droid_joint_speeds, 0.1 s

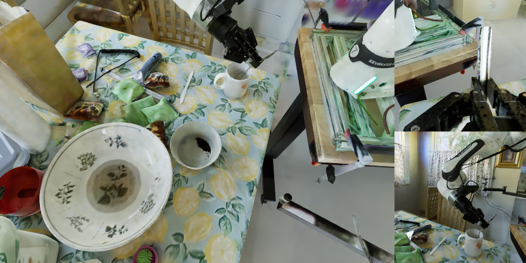R joints -43 38 38 -115 8 87 27, 351 61 160, -78 48 -40, 52 85 2, 15. Camera 498 535 621, 2 -45 -89, -100 -7 1

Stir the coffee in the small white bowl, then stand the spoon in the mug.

[0.02, 0.02, -0.02, 0.01, -0.01, 0.02, -0.01, 1.00]
